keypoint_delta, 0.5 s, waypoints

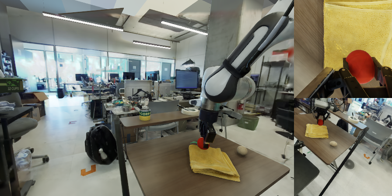R 275 295 509, -3 100 0, -17 0 -99, 41. Camera 372, 0 17 99, 100 -3 0

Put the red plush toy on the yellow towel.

R486521515500500458515500537
